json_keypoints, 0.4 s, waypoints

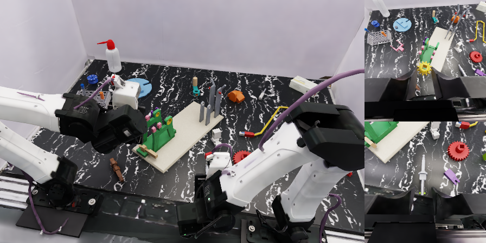R 78 -102 39, 85 16 -50, 19 -98 0, 49. L 168 131 173, 92 -7 -39, -8 -100 -1, 39. Camera -351 -97 716, 71 13 -69, 18 -98 0
{"right": {"points": [-24.3, -121.9, 99.1, 71.0, -68.6, 38.5, 84.1, -136.4, 38.7]}, "left": {"points": [57.9, 140.0, 219.0, 165.8, 102.1, 172.4, 170.6, 160.7, 172.8]}}

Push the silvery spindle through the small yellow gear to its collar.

{"right": {"points": [-6.7, -119.5, 93.3, 84.5, -55.2, 36.7, 101.5, -123.0, 30.6]}, "left": {"points": [58.0, 140.4, 218.6, 167.5, 120.9, 172.5, 169.3, 140.9, 172.6]}}
